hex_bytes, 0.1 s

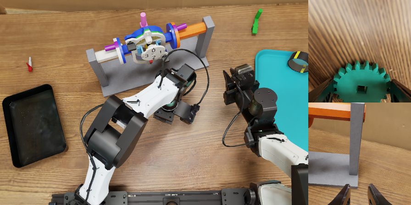R 218 749 357, -30 26 92, 94 -9 33, 20. L 23 891 268, -4 100 -4, -36 -5 -93, 59. Camera 908, -2 94 33, 100 2 0

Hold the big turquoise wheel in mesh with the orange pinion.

8FB75A87592D7F57295607A48366F38248986F67EA
